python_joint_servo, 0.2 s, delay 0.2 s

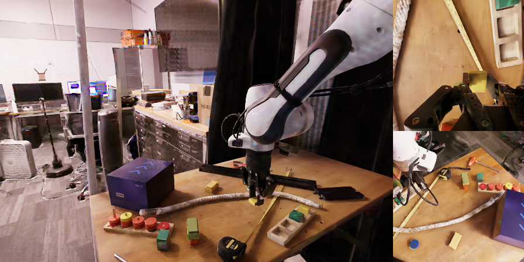R joints -1 -2 -7 -144 0 142 -84, 455 -65 92, 0 1 -100, -97 26 1, 27. Camera 136 475 469, 71 -66 -25, -69 -73 -2
arm.servo_j([-0.021, -0.038, -0.128, -2.515, 0.005, 2.476, -1.471])
arm.gripper.move(0.027)

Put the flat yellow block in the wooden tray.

arm.servo_j([-0.038, -0.146, -0.172, -2.805, -0.059, 2.668, -1.704])
arm.gripper.move(0.013)
